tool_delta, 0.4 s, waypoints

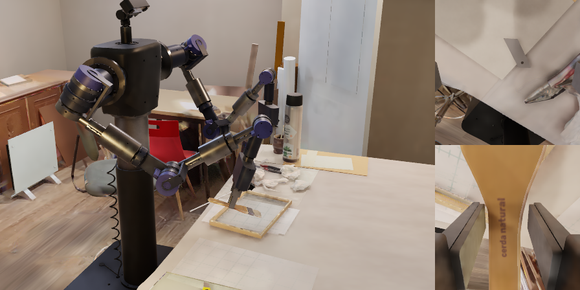R 50 778 1533, -32 95 -5, 6 -4 -100, 28. L 239 761 2186, -1 100 -2, 34 -2 -94, 90. Camera 876, 0 34 94, 100 0 0

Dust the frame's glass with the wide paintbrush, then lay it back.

R493428506494488475472 L500500500500500500500
